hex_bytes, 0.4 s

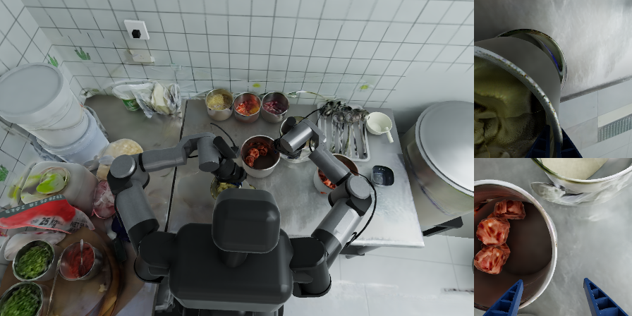R 207 1103 589, -5 97 25, 92 15 -37, 55. L 13 1043 418, 38 92 -3, 91 -38 -13, 5. Camera 1311, 0 89 46, 100 0 0

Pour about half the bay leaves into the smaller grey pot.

80080080080080080074E713C3B90555572D933FFF
